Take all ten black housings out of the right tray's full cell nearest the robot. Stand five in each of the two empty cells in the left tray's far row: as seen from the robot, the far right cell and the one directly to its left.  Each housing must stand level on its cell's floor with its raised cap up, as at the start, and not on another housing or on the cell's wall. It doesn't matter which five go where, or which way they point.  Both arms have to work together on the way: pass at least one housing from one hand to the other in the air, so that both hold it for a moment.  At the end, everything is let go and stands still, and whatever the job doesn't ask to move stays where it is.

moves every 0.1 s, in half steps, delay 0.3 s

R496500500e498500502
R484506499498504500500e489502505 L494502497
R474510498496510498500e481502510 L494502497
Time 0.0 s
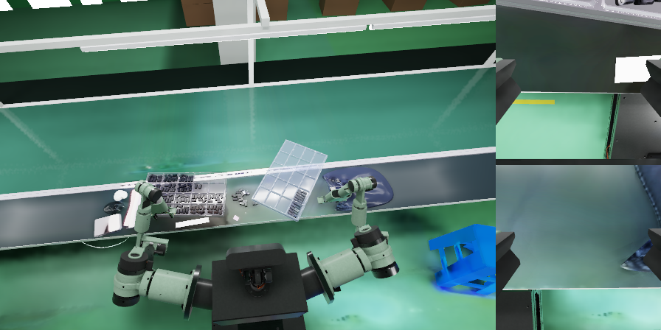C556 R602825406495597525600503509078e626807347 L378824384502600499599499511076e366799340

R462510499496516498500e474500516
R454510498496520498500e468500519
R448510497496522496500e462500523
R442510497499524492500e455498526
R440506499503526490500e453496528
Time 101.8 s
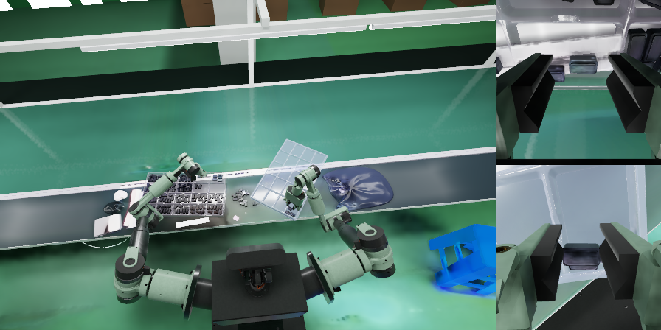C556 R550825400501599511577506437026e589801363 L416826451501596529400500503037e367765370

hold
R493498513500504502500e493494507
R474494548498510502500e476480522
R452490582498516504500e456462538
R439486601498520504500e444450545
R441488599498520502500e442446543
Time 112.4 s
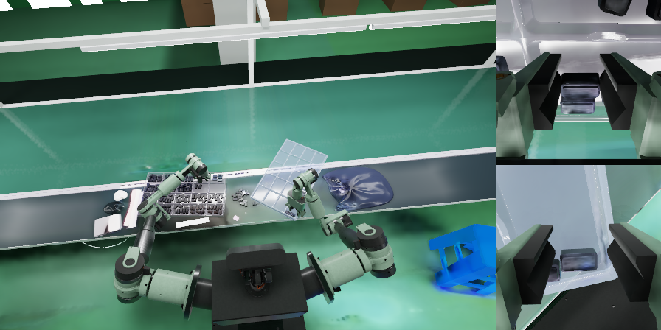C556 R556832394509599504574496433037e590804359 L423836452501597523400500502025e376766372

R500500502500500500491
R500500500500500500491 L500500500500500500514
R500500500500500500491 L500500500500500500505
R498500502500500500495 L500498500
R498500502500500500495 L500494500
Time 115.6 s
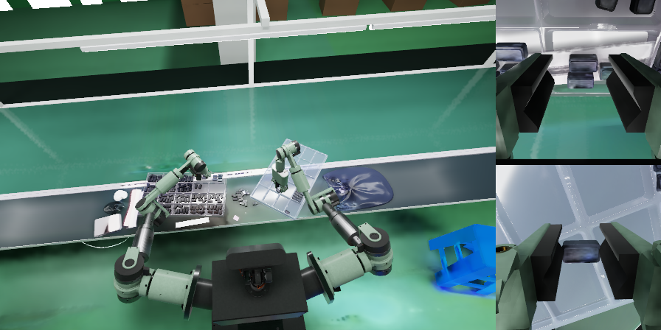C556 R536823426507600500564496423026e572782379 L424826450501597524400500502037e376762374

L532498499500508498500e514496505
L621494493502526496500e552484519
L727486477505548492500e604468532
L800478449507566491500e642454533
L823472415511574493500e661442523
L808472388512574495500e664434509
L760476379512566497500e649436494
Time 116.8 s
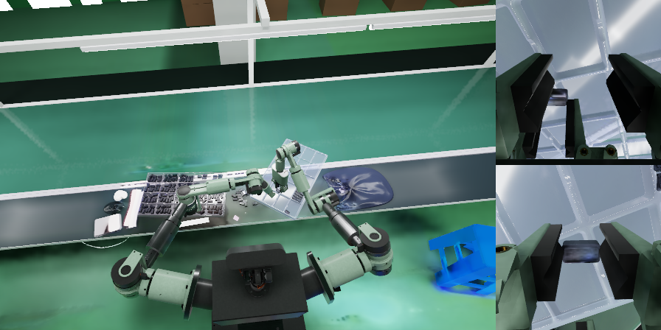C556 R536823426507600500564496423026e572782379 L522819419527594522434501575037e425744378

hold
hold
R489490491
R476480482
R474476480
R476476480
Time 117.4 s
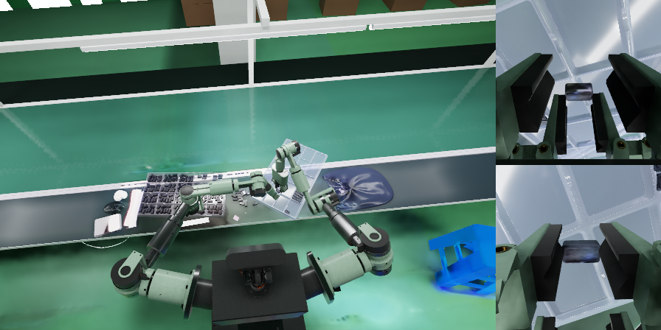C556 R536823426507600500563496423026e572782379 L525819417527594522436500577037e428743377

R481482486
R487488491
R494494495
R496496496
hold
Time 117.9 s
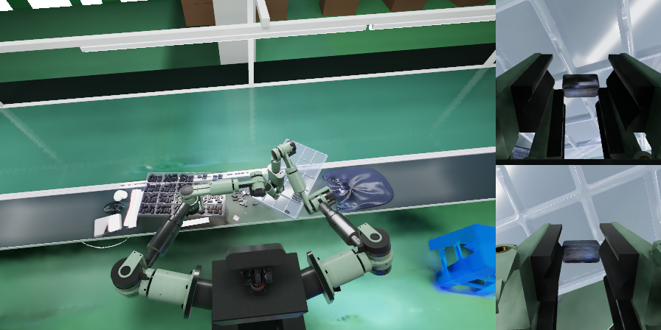C556 R530818421507600500564496423026e567780378 L525819417527594522436500577037e428743377

hold
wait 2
L500500500500500500495
L500500500500500500495
L500500500500500500495
L500500500500500500491
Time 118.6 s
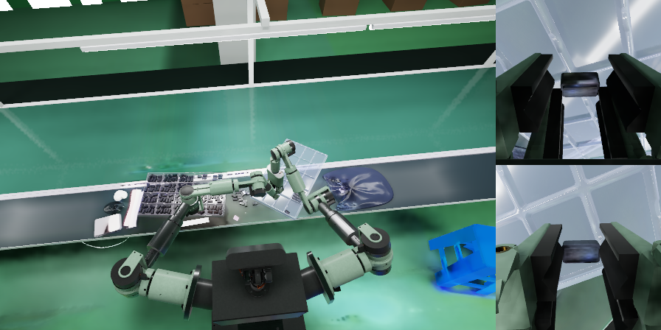C556 R529817421507600500564496423026e566780378 L525819417527594522436500577037e428743377

L500500500500500500491
L500500500500500500491
L500500500500500500495
L500500500500500500495
L500500500500500500511
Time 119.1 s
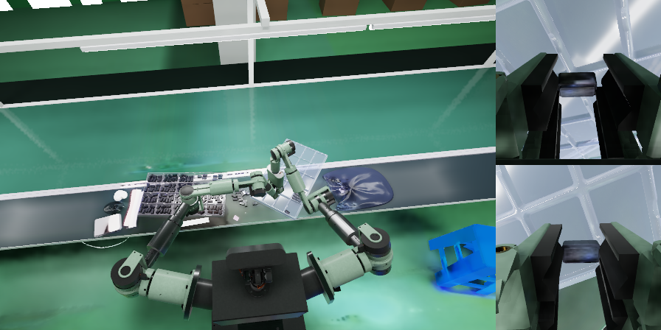C556 R530817420507600499564495423026e566780378 L525819417527594522436500577030e428743377

L500500500500500500511
L500500500500498500509
hold
hold
hold
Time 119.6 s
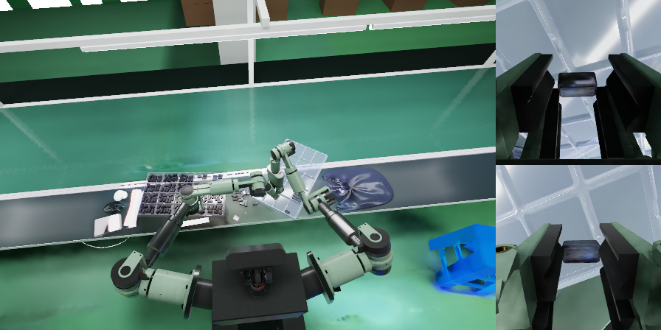C556 R530817420507600499564495423026e566780378 L525819417527594523436500577037e428743377

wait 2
R502502502
R504502504
R504502504
R504502502
R502502502
R502502504
hold
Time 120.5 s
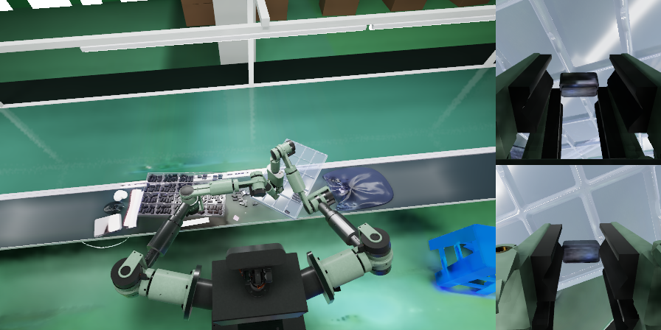C556 R529817421507600500564496423026e566780378 L525819417527594523436500576038e428743377

R500498498
R496496496
R496498498
R498498498
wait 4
L500500500498500500495
L500500500498502500495
L500500500500502500495
L500500500500500500491
L500500500500500500491
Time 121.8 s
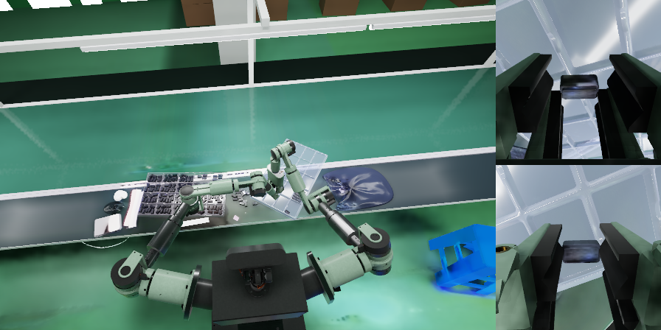C556 R530817421507600500564495423026e567780378 L525819417527594522436500577036e428743377

L500500500500500500491
L500500500500500500491
L500500498500500500495
L500500500500500500516
L500500502500500500516
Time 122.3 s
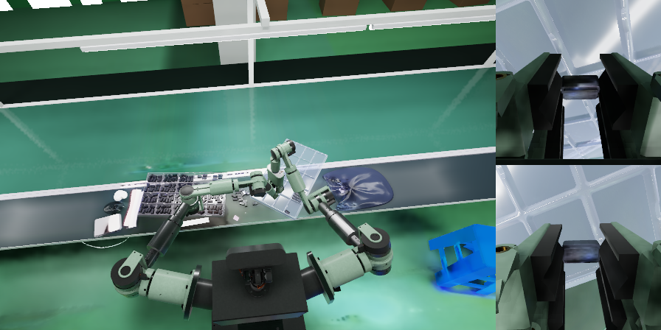C556 R530817421507600500564495423026e567780378 L525819417527594522436500577026e428743377

L500500500500500500513
hold
hold
hold
hold
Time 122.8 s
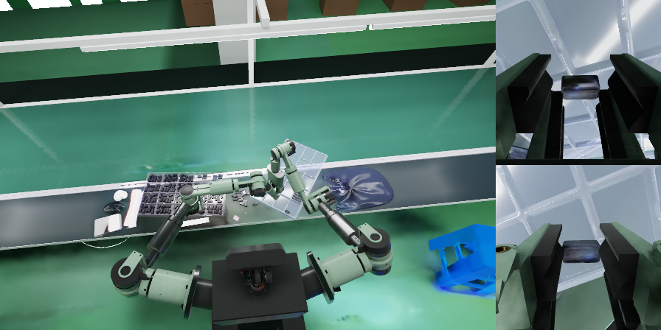C556 R530817421507600500564495423026e567779378 L525819417527594522436500577039e428743377

hold
R498500500
R498500502
hold
R498500500
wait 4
L500500500500500500495
L498500502500500500495
L498500502500500500495
L500500500500500500491
L500500500500500500491
L500500500500500500491
L500500500500500500491
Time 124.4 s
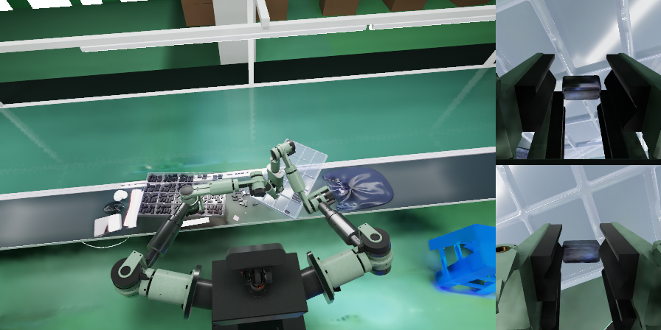C556 R529816421507600500564496423026e566779378 L525819417527594522436500577033e428743377

L500500500500500500495
R500498500498502500514 L500500500500500500491
R500498500498502500513 L500500500500500500495
R504496502500500500510 L500500500500500500495
R508492505 L500500500500500500495
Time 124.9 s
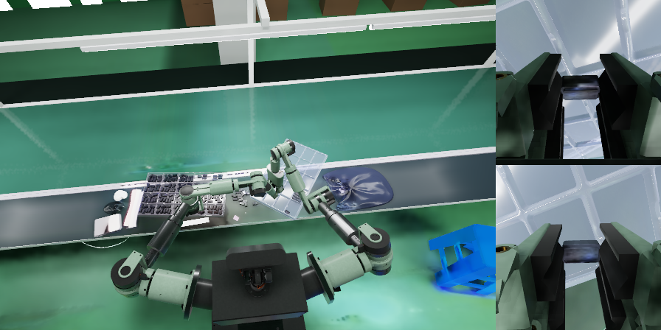C556 R530816421507600500563495423027e566779379 L525819417527594522436500577025e428743377

R526474522 L500500500500500500506
R543458536
R530472527
R509492509
hold
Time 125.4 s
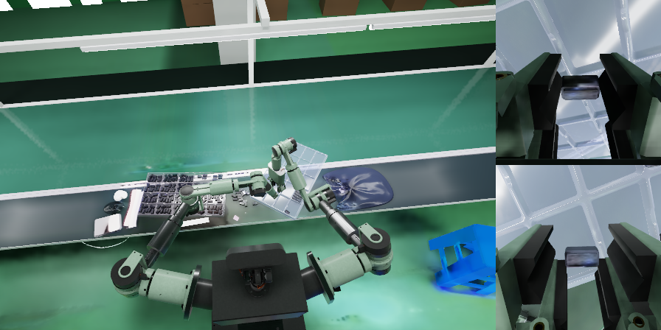C556 R531814423507600500564495423037e567778380 L525819417527594522436500577025e428743377

hold
L476500520498494500500e486506505
L411502568494476501500e451518512
L320508618489454505500e408532518
L234522638483436508500e372542514
L175534623477426510500e351548506
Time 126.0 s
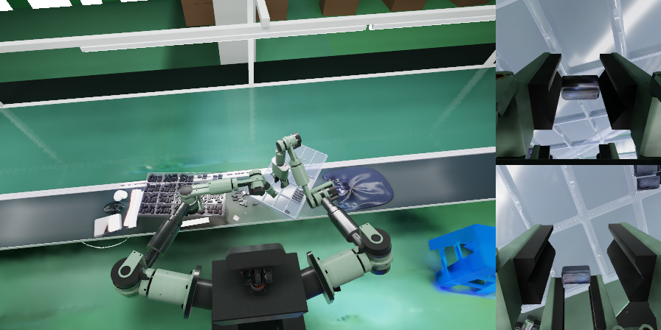C556 R535810427507600500563496422037e570775383 L520819421526594522433501574025e424744378

L298526562485456507500e410530500
L294528533485458507500e412528492
L233534520477444508500e387534484
L218538504477444512500e388530478
L330522488485466507500e429518483
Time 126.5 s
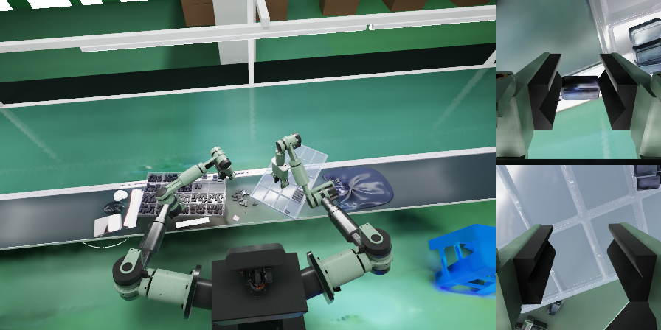C556 R535810427507600500563496422037e570775383 L459824448509598517406503533025e397753380

L436508492496488502500e471506491
L488502499
hold
hold
hold
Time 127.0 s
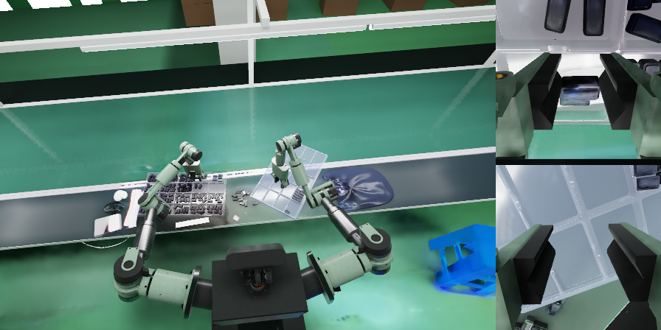C556 R535810427507600500563496422037e570775383 L414830448500600506400499502025e378758377

R503504494e502508496
R510516483502496500500e513528485
R521532468506492503500e527552472
R531546449506488505500e540570457
R536552433506486505500e545580446
R541552423508486503500e550580438
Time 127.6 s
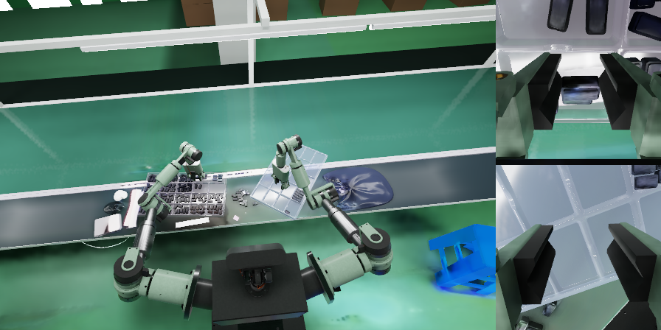C556 R536812424506600501565497424037e572778381 L415830448500600506400500502025e378758377

R542548419508486503500e550574434
R537540421506486503500e546562438
R530530434504488502500e535546449
R520518460502494500500e521528468
R507508485e509510487
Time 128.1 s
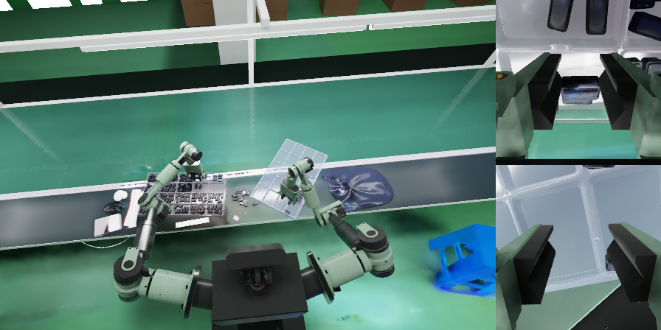C556 R545824406502600509574505433037e582797367 L415830448500600506400500502025e378758377

hold
hold
hold
hold
R498510496 L500508500
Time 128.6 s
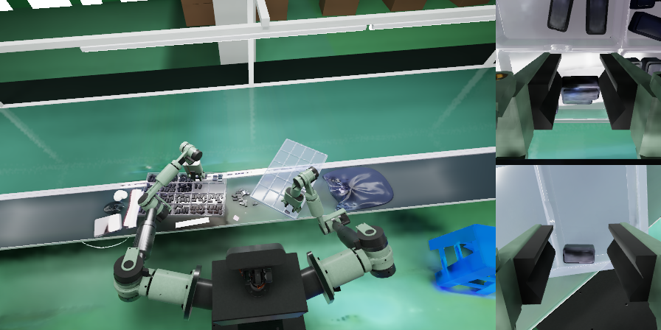C556 R549828398501600510577505436037e587803361 L415830448500600506400500502025e378758377

R497520494500502500500 L500514500
R499520494 L500514502
R498516496 L500514502
R498512498 L500510502
R498510498 L500508500
R498506498 L500504502
R498502496 L500504502
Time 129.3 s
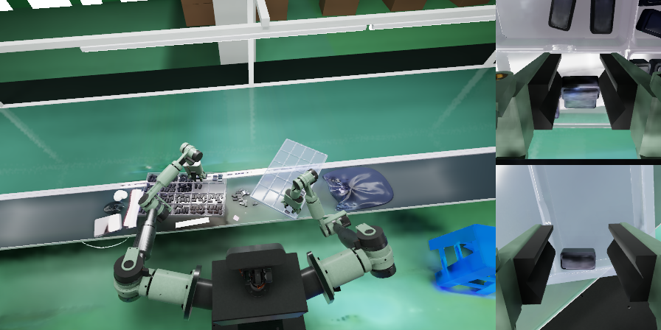C556 R549831398502599511576506435037e588804359 L415832449501600506400500502025e379758376

R498500498500500500495
R500502500500500500495 L500502500
R500502500500500500491
R500500500500502500491
R500500500500500500491 L500500502500500500514
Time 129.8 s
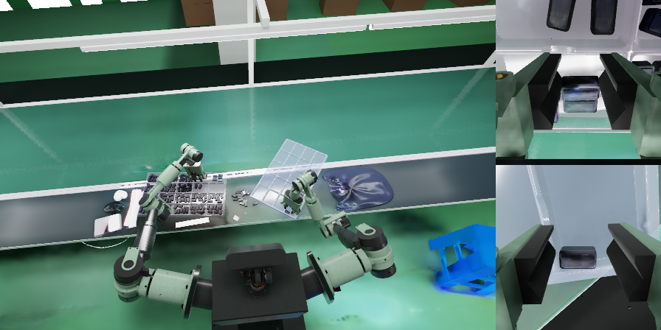C556 R548832398502599511576506435034e588805358 L415834449501600506400500502025e379759376

R500500500500500500491 L498500502500500500505
R500500500500500500495 L500496500
R500500500500500500495e509498507 L500494500
R500498500500500500495e509496509 L500490500
R500494500500500500506 L500484498
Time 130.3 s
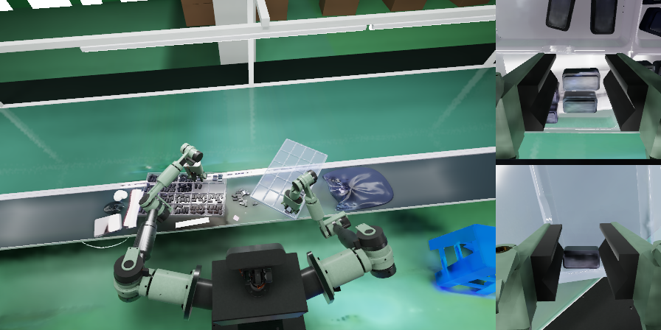C556 R548832398501599511576506435026e588805357 L415834449501600506400500502033e379759376

R500492500 L500482498
R500492500 L498484500
R500494500 L498490500
R500476500 L500472500500498500508
R500458500 L500450498498498500508
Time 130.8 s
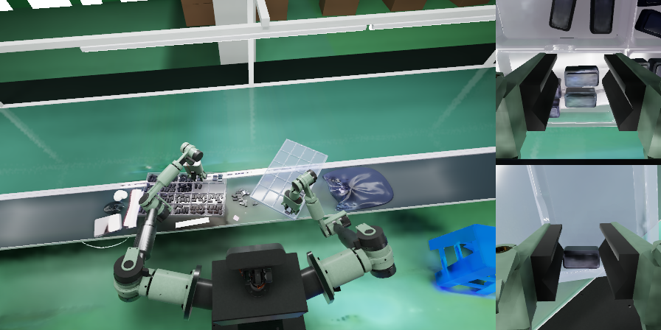C556 R548832397502599510576505435026e588804359 L415831449500600506400500503031e379758377

R500470502 L500464500500500500506
R500490502 L500488502
hold
hold
hold
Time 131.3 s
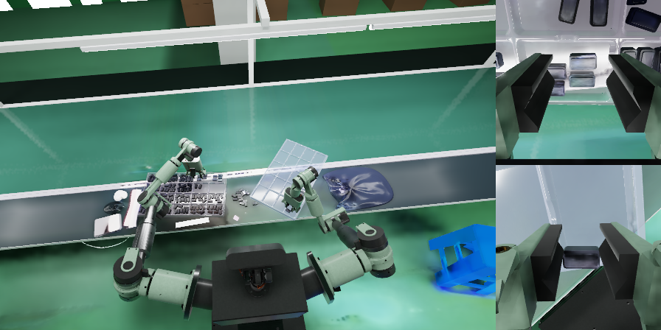C556 R548826398502599511576506435026e586802362 L416823449501600506400500502037e379754378

hold
hold
R493498513e495494508
R475494550500508502500e482480522
R460492591498516504500e466462541
R452488612498518504500e457448550
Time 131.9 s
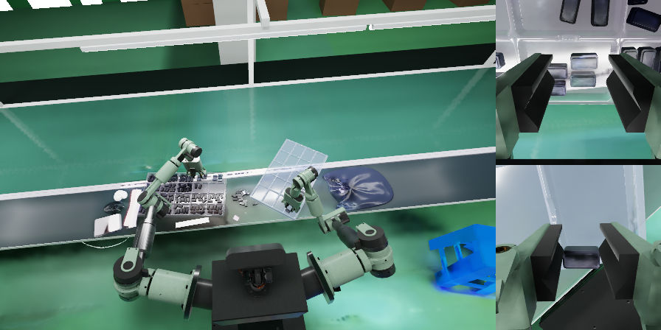C556 R548826398501599510576506435026e585801363 L416823449501600507400500502037e379754378

R452488610498518504500e455442550
R460488591498514502500e462448543
R475492556500508500500e475464528
R490496521e491486511
R497498506
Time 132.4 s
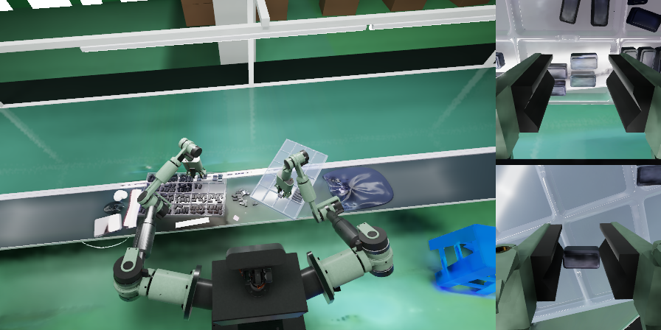C556 R538824421500600508566506425026e578791372 L416823449501600507400500502037e379754378

hold
hold
hold
hold
L532500503502506500500e514498503
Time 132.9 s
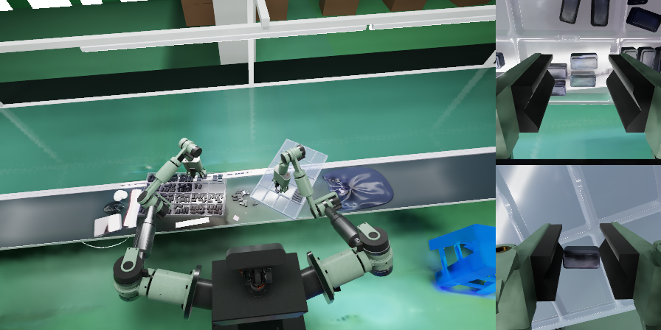C556 R536823427500600508564506423026e575787376 L416823449501600507400500502037e380754378

L618494509510524497500e551490511
L727486505519546492500e593482517
L809478478523564490500e631472516
L846476433525574488500e650464508
L706486447515544493500e586478502
L688492423512542495500e587478494
L733494385517556493500e612470486
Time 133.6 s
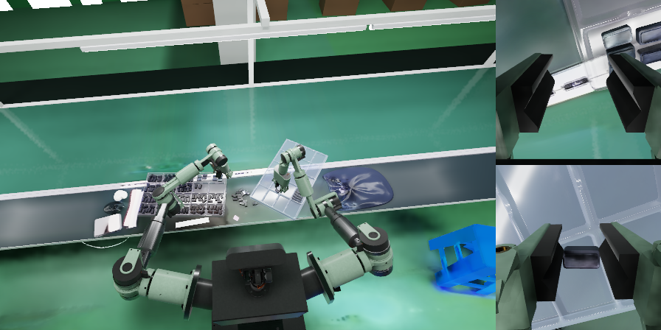C556 R536823427500600508564506423026e575787376 L466821446510598518407502538037e399750380

L732496359515558491500e610470480
L631502406508534497500e568482484
L545502464502512498500e527492492
L509500493
hold
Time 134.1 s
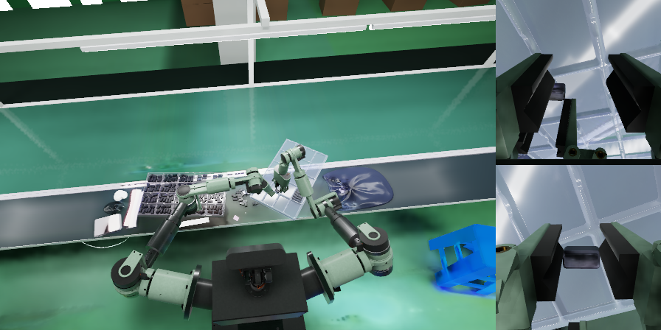C556 R536823427500600508564506423026e575787376 L521819419526594522434500575037e425744378

hold
hold
R491490491
R484482482
R478478480
R476476480
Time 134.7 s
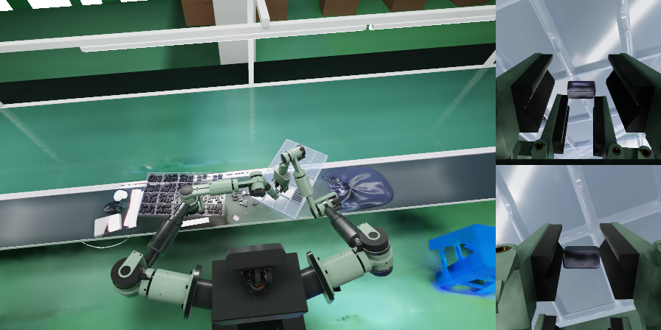C556 R536823426500600508564506423026e575787376 L524819417527594522436500577037e427743377

R481482484
R489488491
R494494495
R496496498
hold
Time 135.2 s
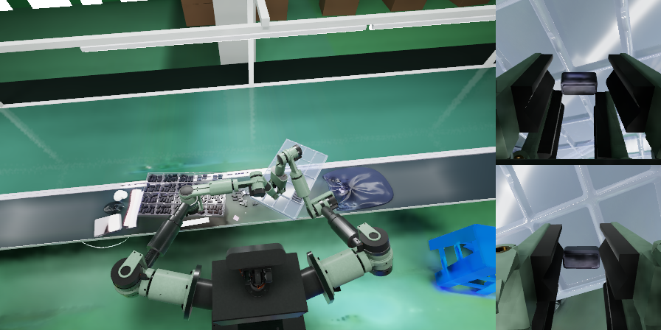C556 R531818422500600508564506423026e571785375 L524819417527594522436500577037e427743377

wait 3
L502500500500500500495
L502500500500500502495
L500498498500500500495
L500498500500500500491
L500500500500500500495
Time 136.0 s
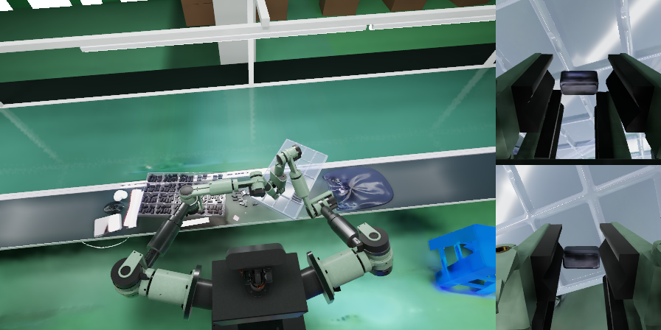C556 R530817421500600508564506423026e570785375 L524819417527594522436500577035e427743377

L500500500500500500491
L500500500500500500491
L500500500500500500495
L500500500500500500495
R500500500500500500514 L500500500500500500495
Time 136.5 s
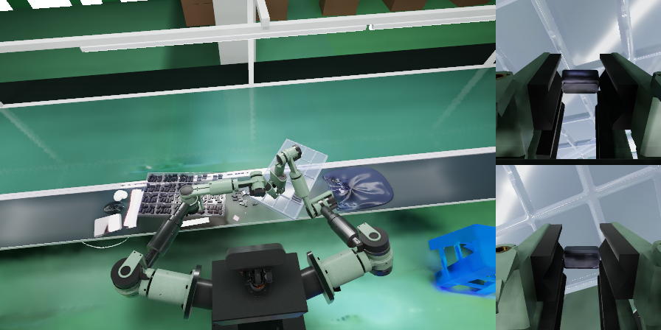C556 R530817421500600508563506423026e570785375 L525819417527594522436500577025e428743377

R498500500500500500513 L500500500500500500506
R502496502500500500510
R506492505
R526474522
R545458538
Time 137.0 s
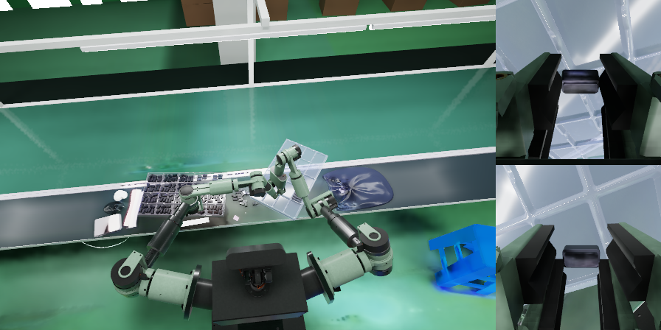C556 R530817421500600508564506423036e570784376 L525819417527594522436500577025e428743377

R532472527
R507492509
hold
hold
hold
